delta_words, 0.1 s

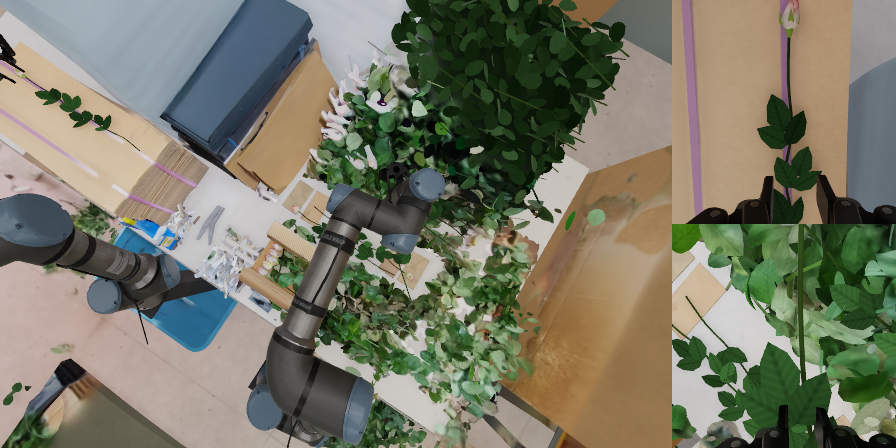R 159 952 167, -14 99 0, 96 14 26, 21. L -861 753 497, -2 100 2, 56 0 83, 34. Camera 1186, 0 99 12, 100 0 0

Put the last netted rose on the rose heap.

R right 7 down 10 away 27 tipaway 3 ccw 18 tipright 7 open 1 L right 0 open 1
